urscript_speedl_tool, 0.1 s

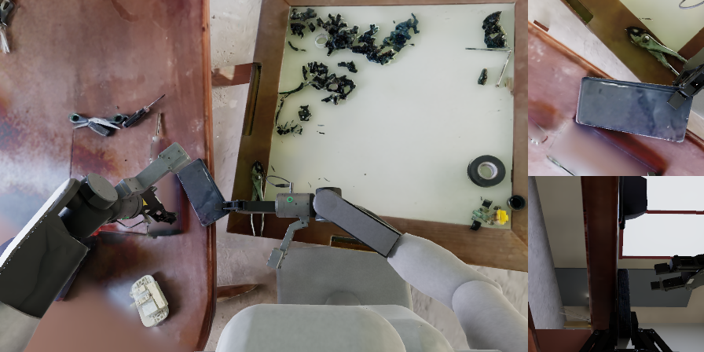R -289 851 128, -100 -1 4, 1 -100 0, 12. L -405 780 133, -3 99 16, 62 14 -77, 70. Camera 977, -20 95 22, 98 21 0

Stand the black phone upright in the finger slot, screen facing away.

speedl(in_tool([-0.002, 0.121, -0.077, -0.01, -0.01, 0.03]), a=5) # right
rq_move(255) # right
speedl(in_tool([0.000, 0.000, 0.000, 0.00, 0.00, 0.00]), a=5) # left
rq_move(0) # left
